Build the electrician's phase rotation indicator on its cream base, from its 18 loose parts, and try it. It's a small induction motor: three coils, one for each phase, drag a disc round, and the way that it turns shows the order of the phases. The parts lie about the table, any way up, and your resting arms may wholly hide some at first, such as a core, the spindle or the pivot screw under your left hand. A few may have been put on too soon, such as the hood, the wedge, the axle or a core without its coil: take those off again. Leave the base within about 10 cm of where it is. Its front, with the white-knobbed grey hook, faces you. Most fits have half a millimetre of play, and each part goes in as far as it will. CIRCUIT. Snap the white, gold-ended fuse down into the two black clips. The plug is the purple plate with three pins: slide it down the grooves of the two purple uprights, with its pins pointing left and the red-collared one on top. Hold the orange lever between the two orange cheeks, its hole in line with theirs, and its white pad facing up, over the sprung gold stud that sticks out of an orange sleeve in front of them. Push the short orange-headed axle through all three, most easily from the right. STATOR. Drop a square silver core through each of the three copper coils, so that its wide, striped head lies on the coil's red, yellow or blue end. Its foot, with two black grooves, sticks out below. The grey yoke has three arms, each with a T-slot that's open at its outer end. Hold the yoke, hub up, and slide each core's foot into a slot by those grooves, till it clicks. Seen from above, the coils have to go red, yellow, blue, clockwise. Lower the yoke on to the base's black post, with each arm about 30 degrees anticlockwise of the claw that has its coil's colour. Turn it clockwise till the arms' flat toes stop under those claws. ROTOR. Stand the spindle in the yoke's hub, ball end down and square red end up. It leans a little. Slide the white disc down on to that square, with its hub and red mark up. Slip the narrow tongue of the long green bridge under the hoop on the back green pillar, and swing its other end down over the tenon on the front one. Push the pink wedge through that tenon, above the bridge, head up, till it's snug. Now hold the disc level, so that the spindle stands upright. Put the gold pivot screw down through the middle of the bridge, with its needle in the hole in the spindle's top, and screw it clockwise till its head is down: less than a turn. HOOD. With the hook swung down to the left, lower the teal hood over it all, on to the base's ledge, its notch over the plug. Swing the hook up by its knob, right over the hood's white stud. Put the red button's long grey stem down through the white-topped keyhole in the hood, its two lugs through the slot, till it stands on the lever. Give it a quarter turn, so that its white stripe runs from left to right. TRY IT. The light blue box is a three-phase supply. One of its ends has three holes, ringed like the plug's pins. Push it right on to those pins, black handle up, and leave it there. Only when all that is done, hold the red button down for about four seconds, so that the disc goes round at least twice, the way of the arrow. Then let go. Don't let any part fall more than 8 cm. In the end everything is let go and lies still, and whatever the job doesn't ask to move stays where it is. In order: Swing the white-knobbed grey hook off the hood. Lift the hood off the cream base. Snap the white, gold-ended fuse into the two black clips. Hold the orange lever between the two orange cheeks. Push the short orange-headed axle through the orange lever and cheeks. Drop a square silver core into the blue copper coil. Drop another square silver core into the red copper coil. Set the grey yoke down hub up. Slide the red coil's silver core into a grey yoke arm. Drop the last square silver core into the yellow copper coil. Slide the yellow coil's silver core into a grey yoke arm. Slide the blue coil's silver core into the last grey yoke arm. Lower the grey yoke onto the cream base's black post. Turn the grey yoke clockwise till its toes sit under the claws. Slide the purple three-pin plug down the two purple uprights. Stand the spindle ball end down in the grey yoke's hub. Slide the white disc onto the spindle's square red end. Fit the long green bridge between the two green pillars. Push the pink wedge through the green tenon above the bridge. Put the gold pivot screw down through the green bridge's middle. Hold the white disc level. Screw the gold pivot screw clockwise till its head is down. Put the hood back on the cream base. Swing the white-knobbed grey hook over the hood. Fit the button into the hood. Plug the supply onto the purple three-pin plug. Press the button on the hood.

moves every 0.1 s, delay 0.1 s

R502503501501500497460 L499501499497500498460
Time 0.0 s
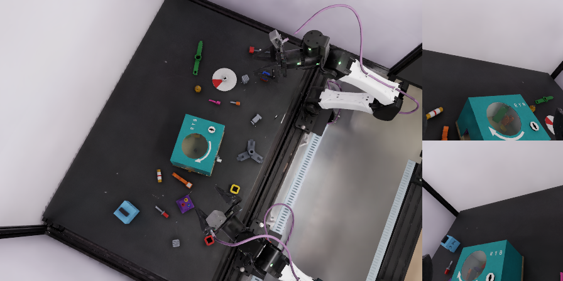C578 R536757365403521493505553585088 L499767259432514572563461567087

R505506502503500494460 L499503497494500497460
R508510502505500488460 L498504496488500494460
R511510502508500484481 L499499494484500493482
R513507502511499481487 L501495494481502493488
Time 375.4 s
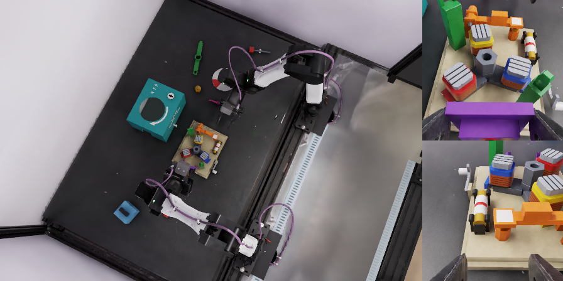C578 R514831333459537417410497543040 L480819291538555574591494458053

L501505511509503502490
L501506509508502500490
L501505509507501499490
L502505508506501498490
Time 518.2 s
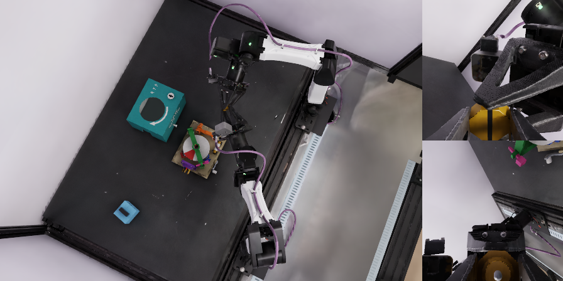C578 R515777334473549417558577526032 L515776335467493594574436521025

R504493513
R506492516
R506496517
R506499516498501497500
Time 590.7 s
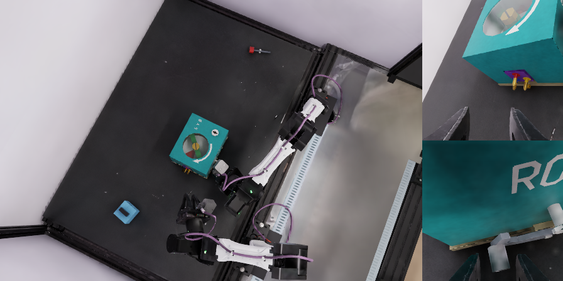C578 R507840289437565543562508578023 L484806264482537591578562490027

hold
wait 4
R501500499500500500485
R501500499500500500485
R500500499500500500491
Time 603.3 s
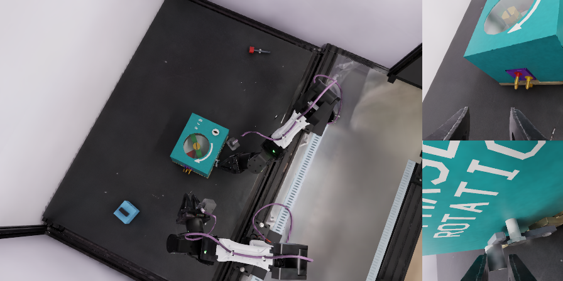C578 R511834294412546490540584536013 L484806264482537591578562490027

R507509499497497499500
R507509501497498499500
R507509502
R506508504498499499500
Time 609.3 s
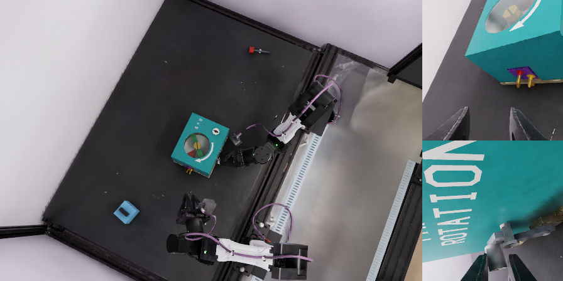C578 R512833296408534481531594515013 L484806264482537591578562490027

R500499498500499500514
R502500498501499500509
R509498498500499500506 L503497509500502502500
R519496495 L506494518501505504500
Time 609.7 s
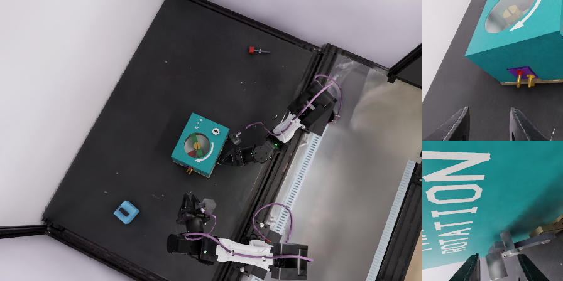C578 R512833298408534482532594514022 L484806264482537591578562490027

R522485494 L509490529501509508500
R521473494 L511486537502513510500
R516459492 L510484538503515513500
R511450492 L508482538503515514500
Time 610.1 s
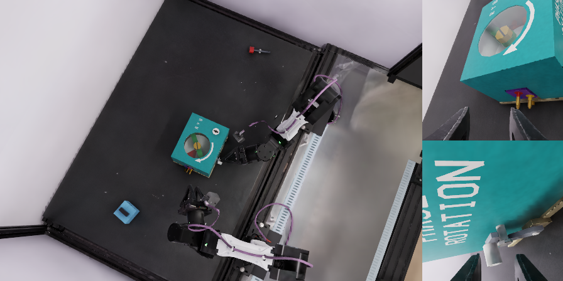C578 R515830299408534481532594513022 L488804273491535593573566482027

R509462493 L501484528503511512500
R508466495509500497500 L501481530503512515500
R507466496514500495500 L502480533504514517500
R509465509520500493500 L506479540504517518500
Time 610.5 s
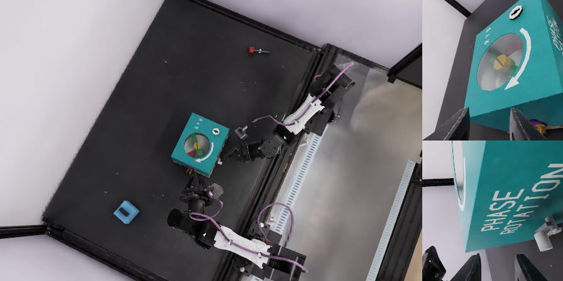C578 R516819300407533483532594513022 L490801282502533594564572474027

R511463521523500492500 L508478543504518518500
R512476522522500493500 L504482532504513515500
R512488530526500490500 L504483529504510514500
R512495537529500488500 L504485529503509513500
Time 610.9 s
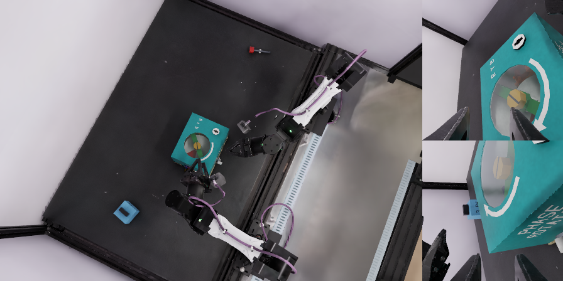C578 R518808304409539488536590524022 L494796293515531594549580466027

R513495543531499486500 L502487524503507510500
R514490544530498487500 L499489516502504508500
R514490541529497486500 L496493507502500506500
R515494539529495484500 L496495504501499505500
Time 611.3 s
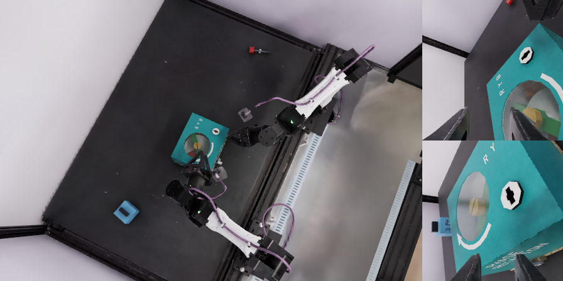C578 R519808318414551502547578542022 L495794299520531593541583463027

R515497538529494482500 L497494504501499504500
R516496537528493481500 L496494503502500504500
R516495536526492479500 L497494503502500504500
R517494534524491478500 L498494503502500503500
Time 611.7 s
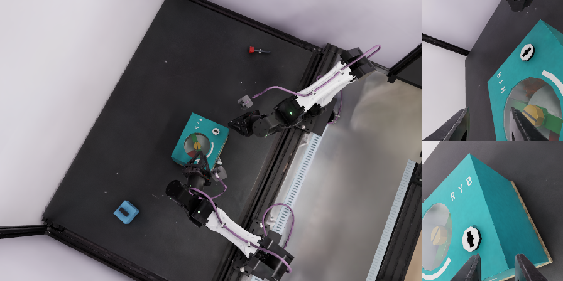C578 R521809333424562518559555559022 L495794299518531593540584464027

R517494534522489476500 L499496502
R518495534521488475500 L500498501
R518496534520487473500
R518498533519487472500
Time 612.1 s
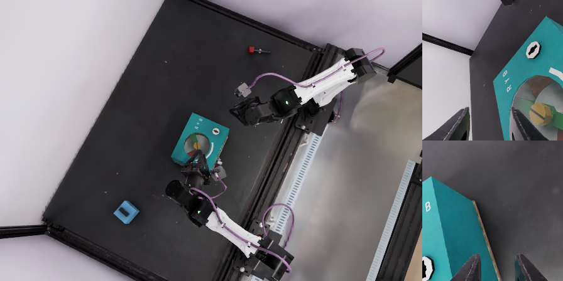C578 R524807347437572529566531568022 L494793300517530594538586465027

R518500532517486470500
R519501531515486469500
R519500532512485468500
R519499531510484468500
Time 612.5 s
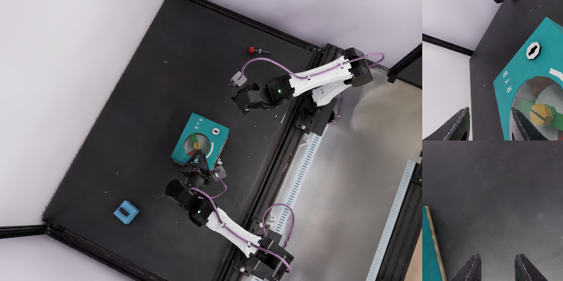C578 R526808360454581537567504574022 L494793300518530594538586465027

R519499532507483468500
R520499531505483467500
R520498531502482467500
R520497530500482467500
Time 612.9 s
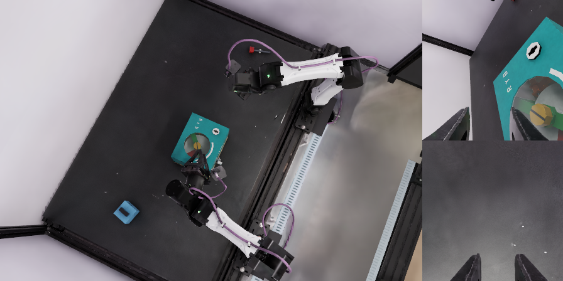C578 R529808372472588539562485577022 L494793300518530594538586465027

R520497531497481467500
R521497531494481468500
R521496531491481469500
R521495531489481469500
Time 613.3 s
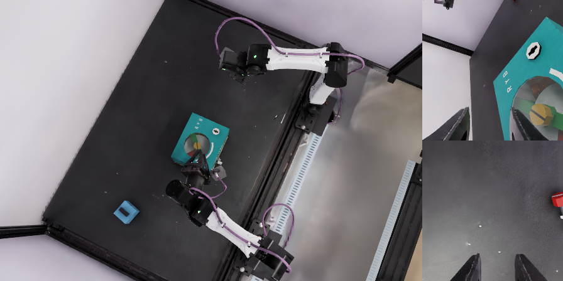C578 R531809387493593537550471582022 L494793300518530594538586465027

R518495516490483476500
R518495515488483478500
R520494516485483478500
R515492513487485482500
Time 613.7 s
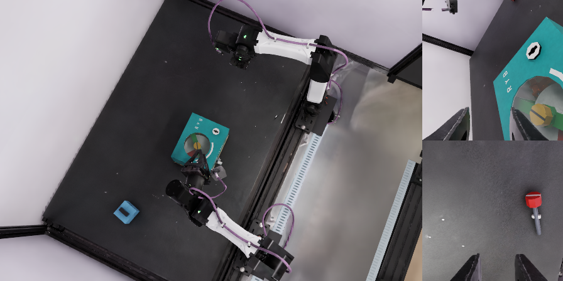C578 R534809399511595529534469589022 L494793300518530594538586465027

R516494518486487482500
R518495515484486481500
R516494517484486484500
R516496519486487488500
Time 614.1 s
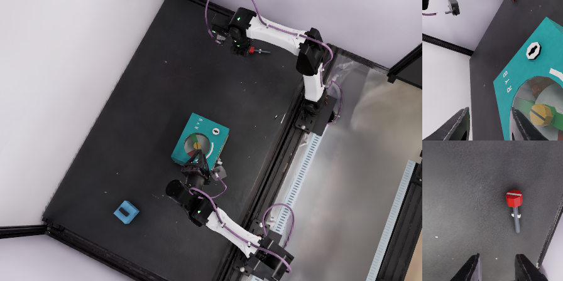C578 R536809409520595522527473592022 L494793300518530594538586465027

R518500517486487490500
R515501517486486492500
R510511515485486492500
R509521513484487491500
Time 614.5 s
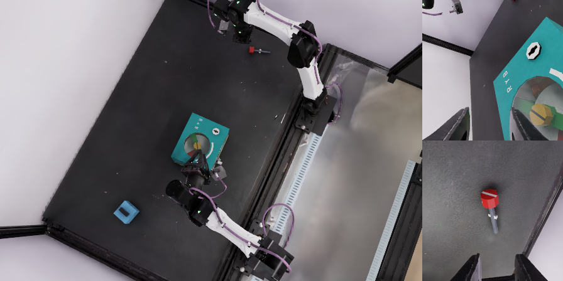C578 R540812423526595515520480596022 L494793300518530594538586465027

R507523502484488491500
R504520493485489492500
R501514487487491493500
R499511485488493494500
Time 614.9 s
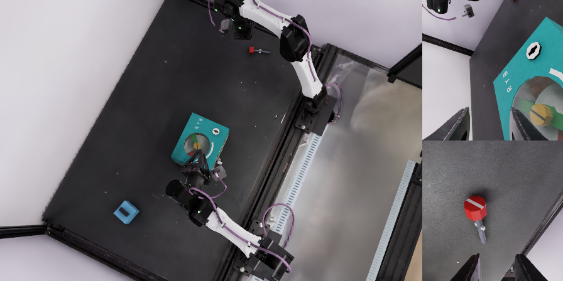C578 R542822427533594506513489598022 L494793300518530594538586465027

R500513486489494493500
R501514485489495493500
R502512485490496493500
R502505485491496495500
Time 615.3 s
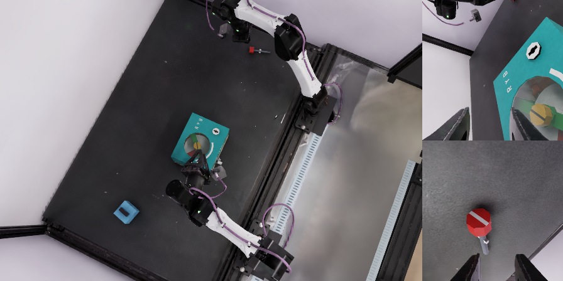C578 R541830426537593502512494599022 L494793300518530594538586465027

R502502486493496496500
R503500486494496498500
R504501486494496498500
R505504486494496498500
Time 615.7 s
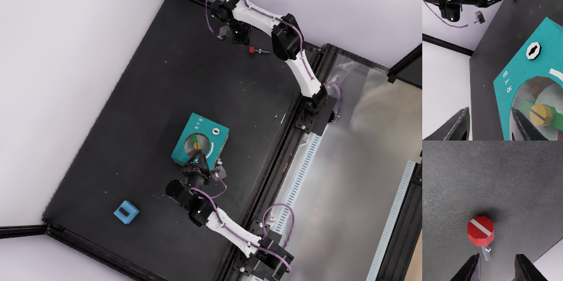C578 R542832426538592500512495599022 L494793300518530594538586465027

R505503486494496498500
R504502486495496498500
R503499486495496498500
R503495487495496498500
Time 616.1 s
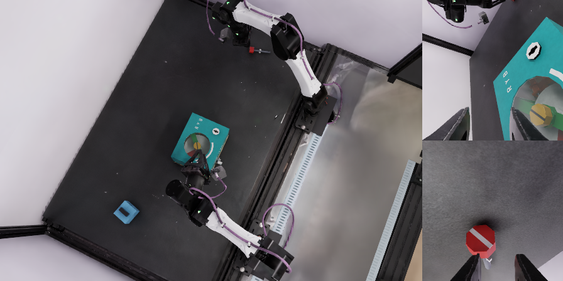C578 R543836426539592500512495599022 L494793300518530594538586465027

R502492487495496499500
R503492486495496498500
R503492486495496498500
R503491486495496498500
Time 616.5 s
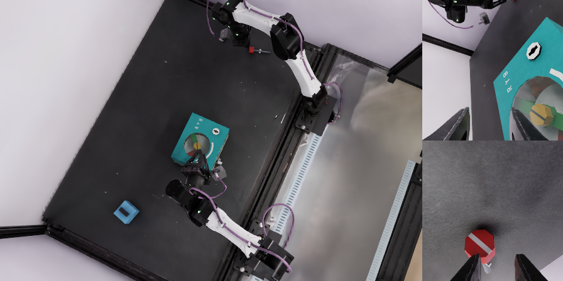C578 R543836426539592500512495599022 L494793300518530594538586465027

R503491486495496498500
R503490488496497498500
R503491491497498499500
R501492494
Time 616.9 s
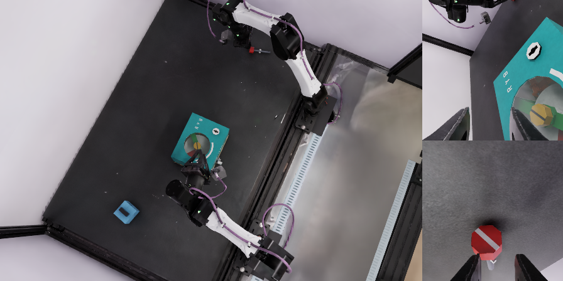C578 R544836424541591497510499600022 L494793300518530594538586465027

R499493496
R498496498
R498499499
R499502500
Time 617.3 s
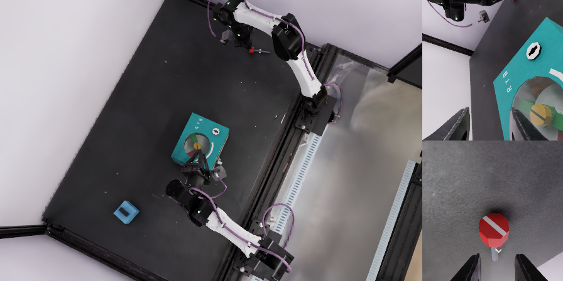C578 R544833423540592497509500600022 L494793300518530594538586465027

R499502501
R500502501
R499502501
R499502501
R499502501
R499502501
R500502501
R499502501
R500502501
R499501502
R499501501
R499501502
R502508501500500498516
R504514500499500496516
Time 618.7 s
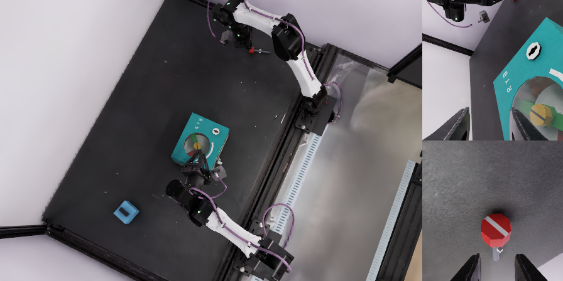C578 R544834423540592497508500600026 L494793300518530594538586465027

R504514500499500496512
R506517500499500496500
R508520500499500495500
R509522500499500495500
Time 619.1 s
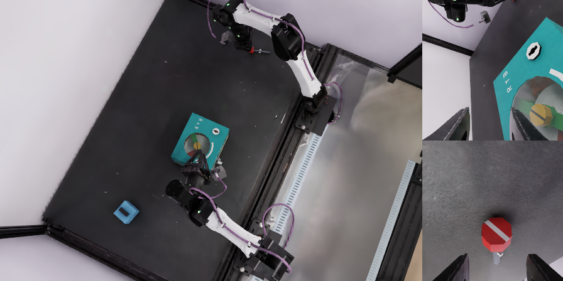C578 R544835423540591497508500600037 L494793300518530594538586465027

R507518502499500496500
R507517503500500496500
R507517503500500496500
R509518503500500496500
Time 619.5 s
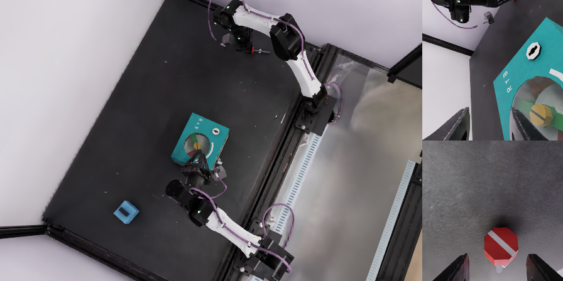C578 R545839422541591496508501600037 L494793300518530594538586465027

R510517503500500496500
R509515504500500497500
R507512504500500497500
R506509504501500497500
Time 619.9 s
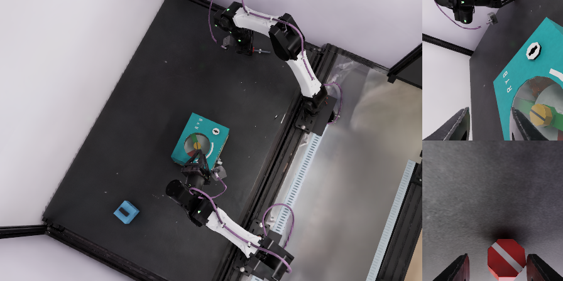C578 R546841421542591496508501600037 L494793300518530594538586465027

R506507504501500497500
R507507504500500496500
R507506504500500496500
R506505504500500497500
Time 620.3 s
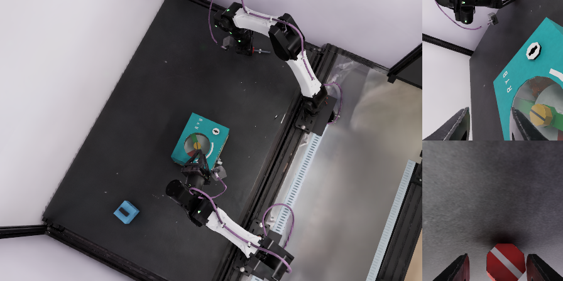C578 R546842421542591496508500600037 L494793300518530594538586465027

R505504503
R504502503
R502500502
hold
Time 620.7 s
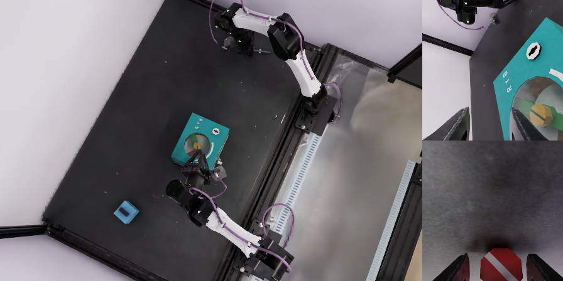C578 R547843422544590496508500600037 L494793300518530594538586465027

hold
R500500499500499500462
R500500499500499500462
R500500499500500500478
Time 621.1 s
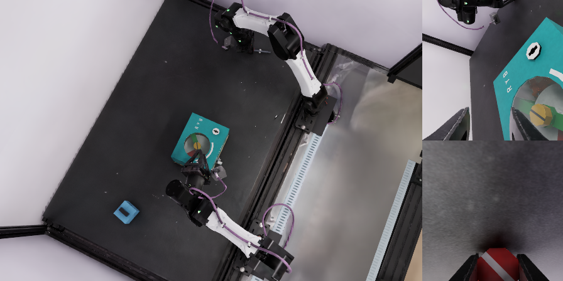C578 R548843422544590496509500600023 L494793300518530594538586465027

R500500499500500500478
R500500499500500500478
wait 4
R500492499
R500483499
R497473493
R494463486500499500490
R487449476502499502490
R481438466504499504490
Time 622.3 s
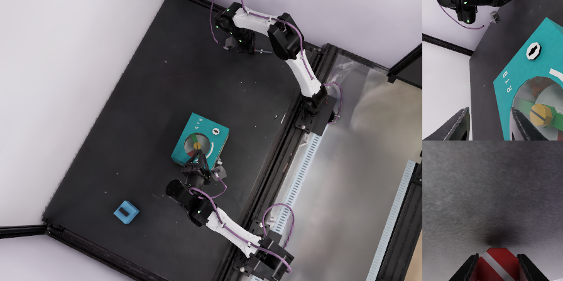C578 R549841420547588494508502600023 L494793300518530594538586465027

R477429457511497509490
R482441467510499509490
R485443466513499512490
R488453464513500513490
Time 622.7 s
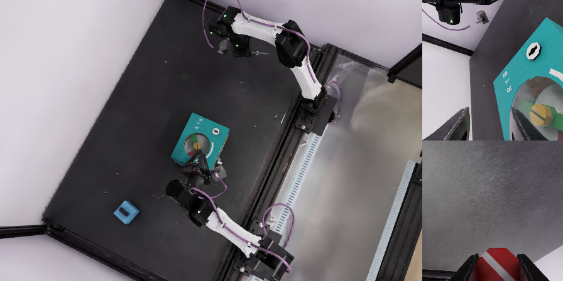C578 R541826411541591505501494600023 L494793300518530594538586465027

R487459457515499515490
R481462455517498519490
R476465458518498523490
R480474474515501520490
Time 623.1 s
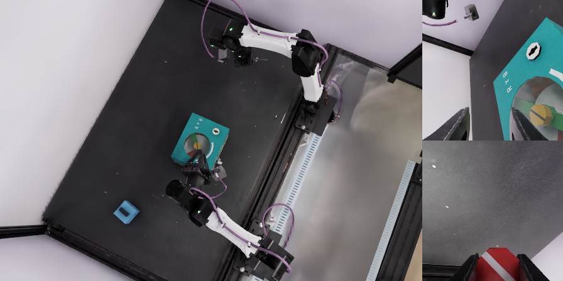C578 R539814395528594519496481598023 L494793300518530594538586465026

R479478477514502522490
R477480475513501524490
R480484480511501520490
R476479474510500524490
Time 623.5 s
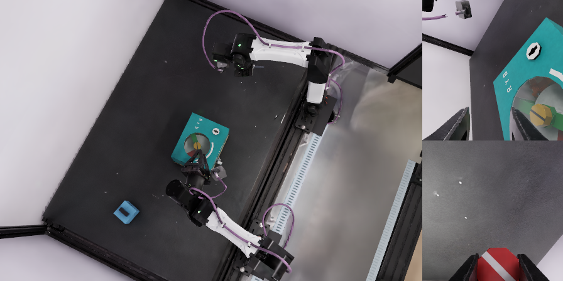C578 R536811386513595529497471596023 L494793300518530594538586465026

R473477473510500527490
R473478467509500530490
R470475461507498533490
R468473462504499536490
